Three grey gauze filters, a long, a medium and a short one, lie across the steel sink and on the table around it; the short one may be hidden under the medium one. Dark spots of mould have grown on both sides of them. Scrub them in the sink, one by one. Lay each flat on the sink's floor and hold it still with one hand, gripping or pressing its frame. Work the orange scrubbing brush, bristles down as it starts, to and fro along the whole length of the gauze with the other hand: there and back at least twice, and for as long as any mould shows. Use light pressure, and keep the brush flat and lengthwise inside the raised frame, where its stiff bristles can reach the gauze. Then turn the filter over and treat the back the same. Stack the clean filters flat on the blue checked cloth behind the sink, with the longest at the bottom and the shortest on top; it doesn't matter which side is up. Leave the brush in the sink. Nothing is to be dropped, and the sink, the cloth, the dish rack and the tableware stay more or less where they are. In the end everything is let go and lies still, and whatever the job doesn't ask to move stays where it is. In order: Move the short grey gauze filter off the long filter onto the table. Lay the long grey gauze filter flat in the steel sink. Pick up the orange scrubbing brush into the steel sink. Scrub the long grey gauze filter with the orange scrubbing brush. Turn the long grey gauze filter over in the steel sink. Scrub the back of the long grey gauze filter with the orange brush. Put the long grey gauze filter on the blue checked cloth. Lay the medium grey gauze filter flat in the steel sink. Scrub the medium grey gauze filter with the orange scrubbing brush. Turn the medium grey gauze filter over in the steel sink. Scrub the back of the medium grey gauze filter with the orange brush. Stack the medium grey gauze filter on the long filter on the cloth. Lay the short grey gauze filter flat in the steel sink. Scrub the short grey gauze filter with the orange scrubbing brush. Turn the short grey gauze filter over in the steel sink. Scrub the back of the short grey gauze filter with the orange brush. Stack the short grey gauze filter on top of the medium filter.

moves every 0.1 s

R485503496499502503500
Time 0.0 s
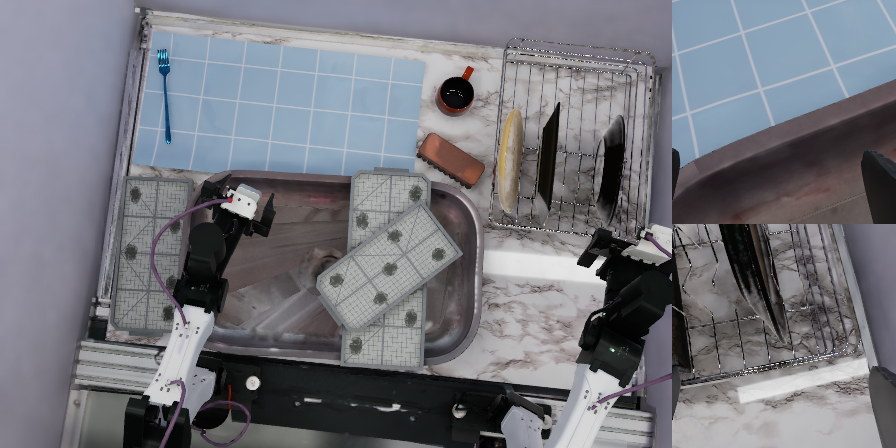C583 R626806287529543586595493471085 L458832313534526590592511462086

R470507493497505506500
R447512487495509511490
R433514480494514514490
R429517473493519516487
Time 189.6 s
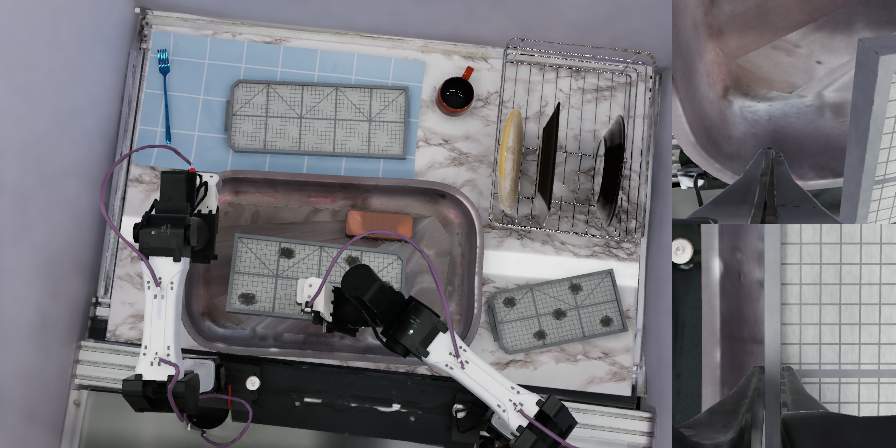C583 R487828248420559493503517599007 L439826278510599513599491494000

R517590502515497477493 L479506489494499511500
R519583511511502484493 L481506489494498510500
R516572516510504490493 L483506490494498509500
R512558519509504494494 L485505491495498508500
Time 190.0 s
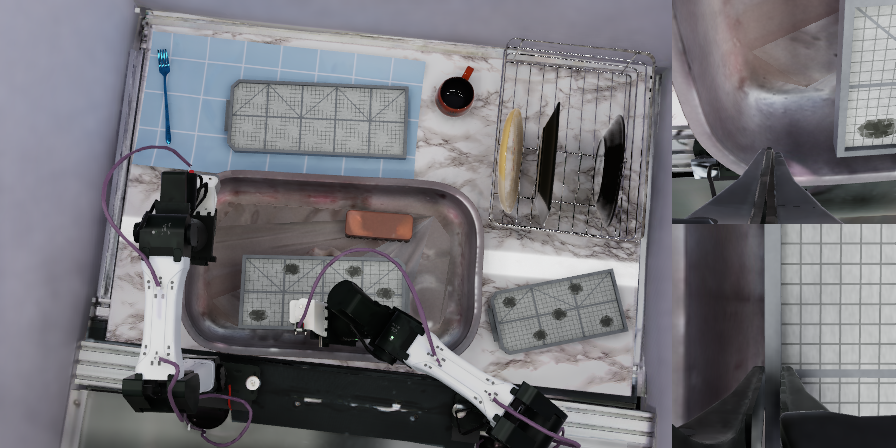C583 R489850245428569492500511599007 L437827276505599510600495494000

R510548519508504495494 L488503494496498506500
R509533519508504496494 L492502497498499504500
R510522517507504495494 L496501499
R512516515506504495494 L498501500
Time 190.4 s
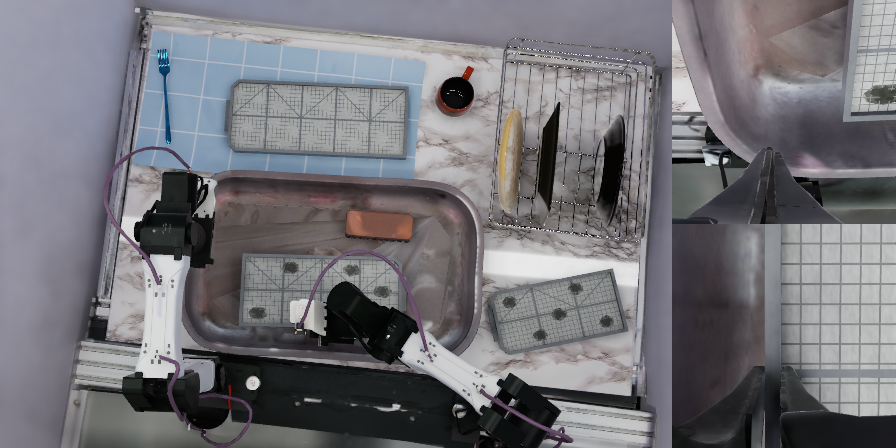C583 R488856246427568494500509600007 L435827275501600508600499494000

R514515514505504494494
R516517513504504493494
R517518512504504492494
R517517511503504492494
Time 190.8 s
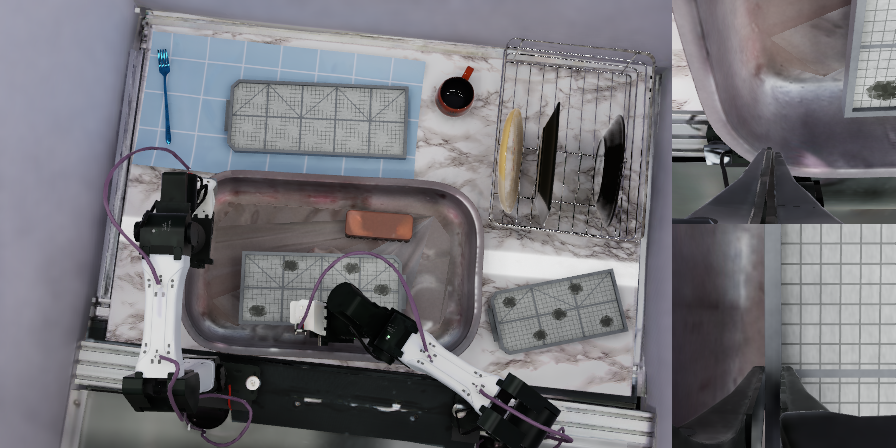C583 R488858247428569497500506600007 L435827275501600507600500494000

R513513508502503494494
R510508506500503495494
R507505503499502497494
R505503501
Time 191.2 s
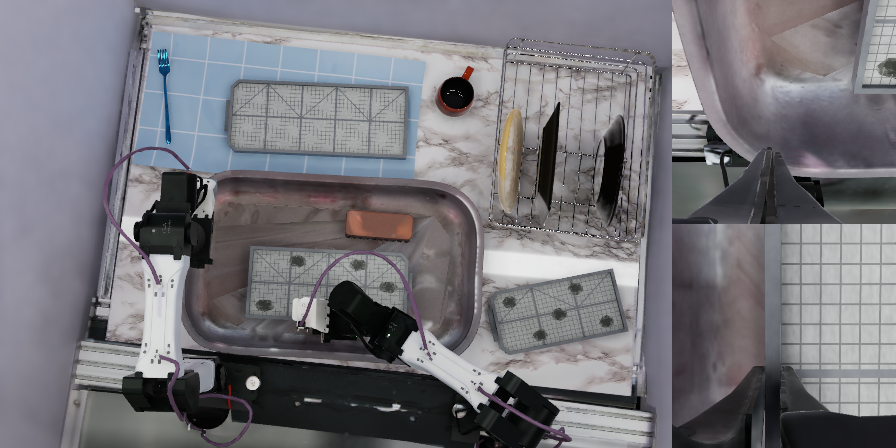C583 R491860249431572500503503600007 L435827275501600507600500494000

R502501499
R501500498
hold
hold
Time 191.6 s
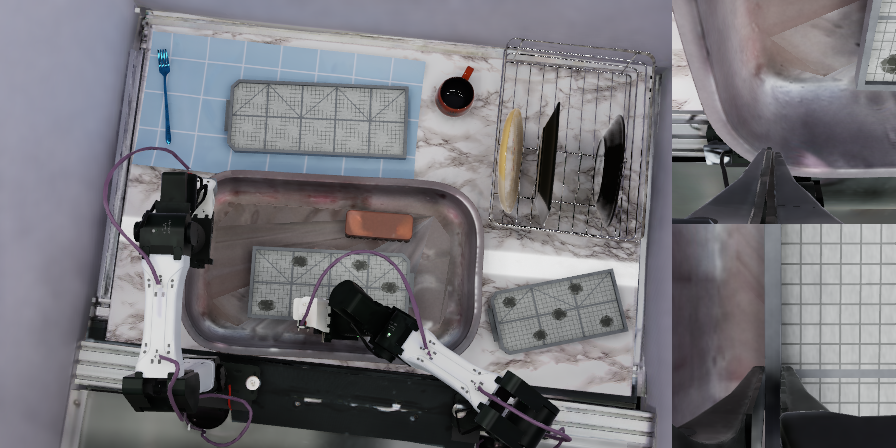C583 R492861249431573499503504600007 L435827275501600507600500494000

hold
R498498499
R498498499
R498498499
R498498500
R498499500
R498498500
R499498500
R499499500
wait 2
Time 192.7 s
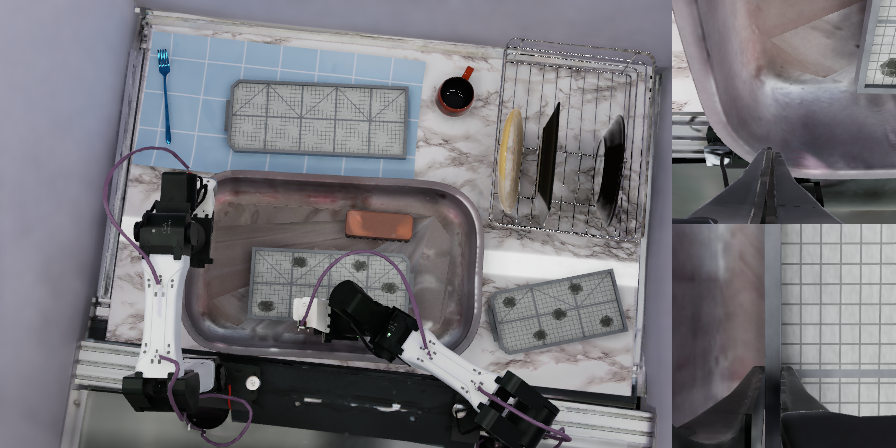C583 R491861248431573499503505600007 L435827275501600508600500494000

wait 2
R497507502
R495513502501500502493
R494513502
R495514502501500503493
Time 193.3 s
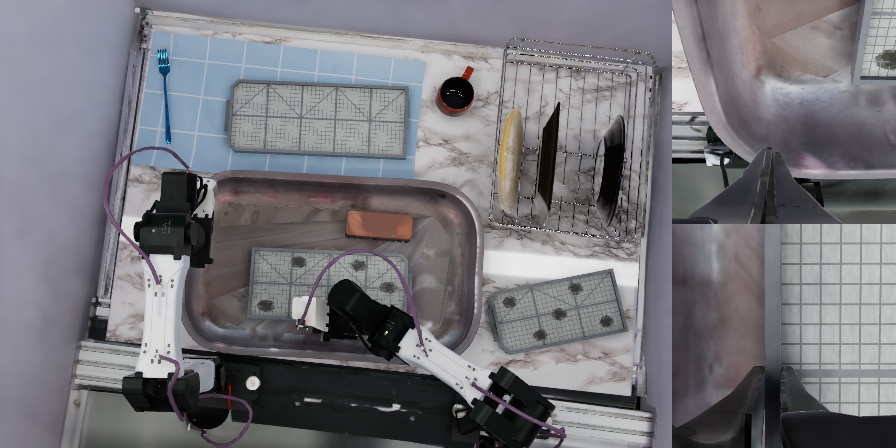C583 R491863249431573498503505600007 L435827275501600508600500494000

R496512501501500503493
R497509501501501503493
R499510500
R500509500
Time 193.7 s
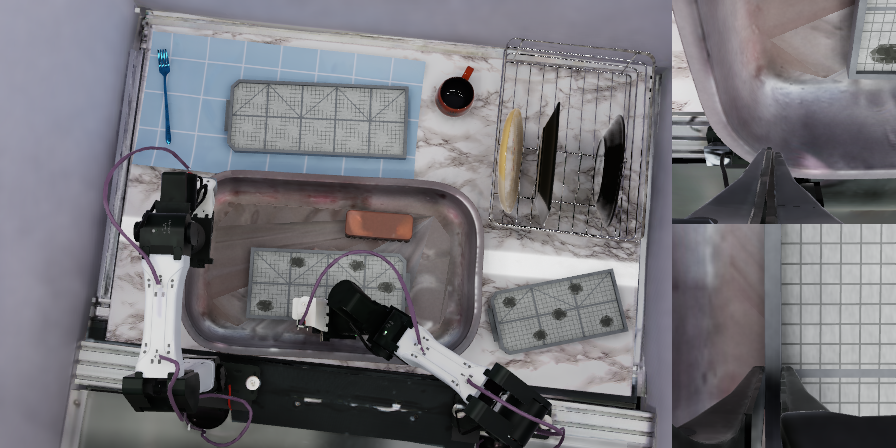C583 R490866249430572499503505600007 L435827275501600508600500494000

R500510500
R501511499
R502513498
R504514498
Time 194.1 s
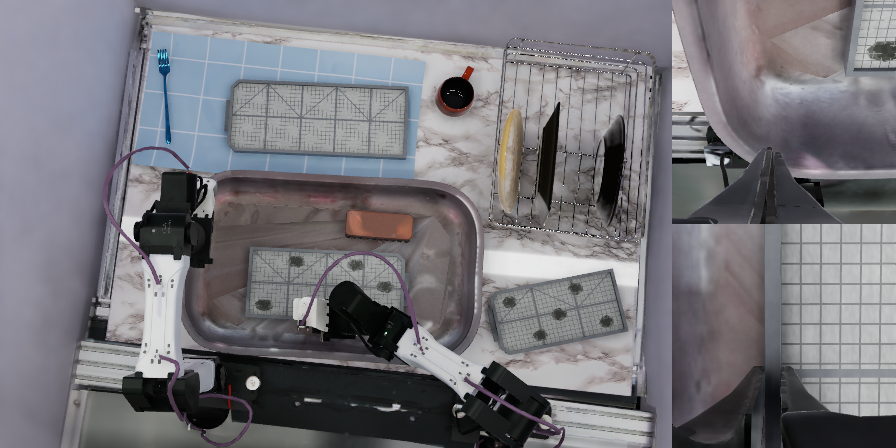C583 R490868249429570500503503600007 L435827275501600508600500494000

R504512497
R504511497
R505510496
R505509496
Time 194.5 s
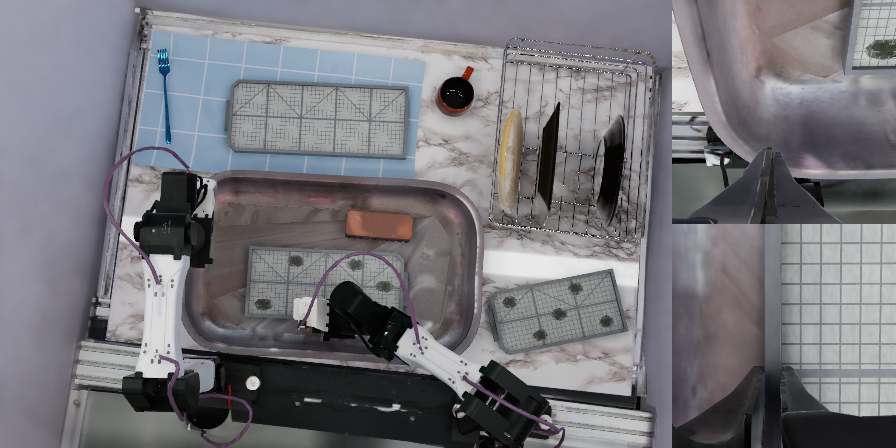C583 R489868249428570500503503600007 L435827275501600508600500494000

R505509496
R505509496
R505508496
R505508496498501497493
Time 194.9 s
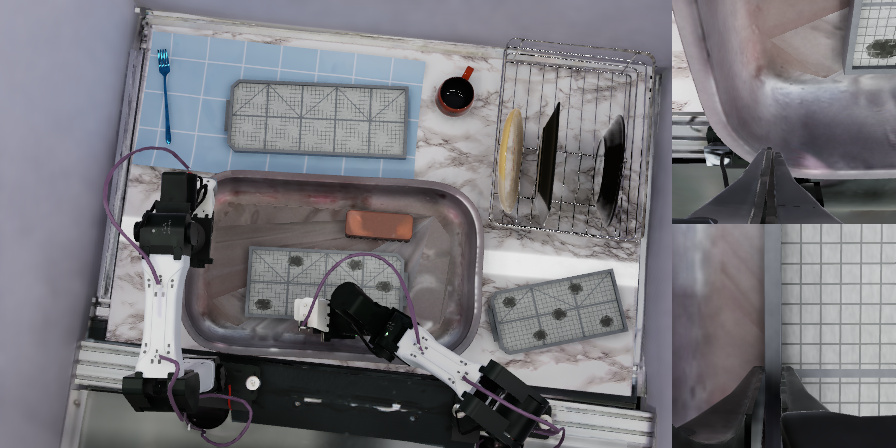C583 R490869249428569500503502600007 L435827275501600508600500494000

R505507497498501497493
R505506497498501497493
R505505497498501497493
R505505497498501497493
R505505497498500497493
R504504497498500497493
R504504497
R504503498
R503502498
R503502498
R503503498
R503502498
R503502498
R502500499499500499523 L506511501500500500514
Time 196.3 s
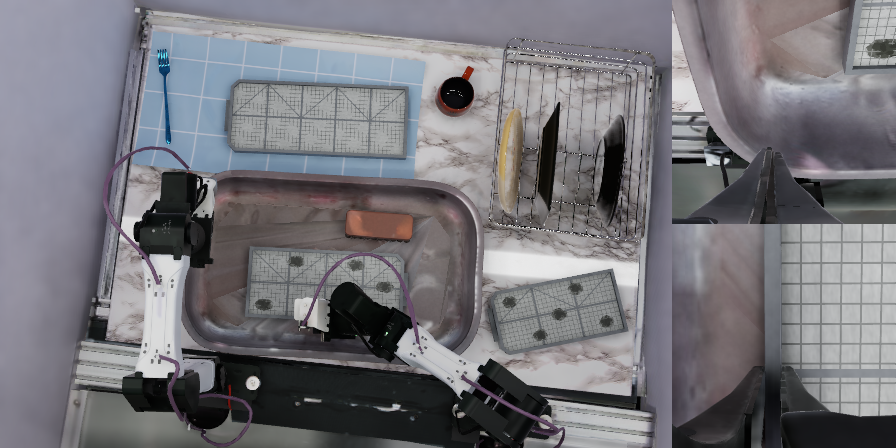C583 R490869249428569500503503600008 L435828275501600508600500494000

R501498499499500499523 L513523501500500500508
R501496499500500499521 L523541503500499500516
R500494505503501499500 L532552507502499500507
R500491506503501499500 L537558511504498500518
